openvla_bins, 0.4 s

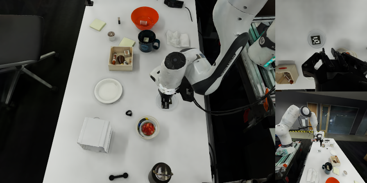R 125 51 992, 0 45 89, -6 89 -45, 34. Camera 1012, 0 -45 -89

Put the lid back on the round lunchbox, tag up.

139 140 150 128 128 128 97
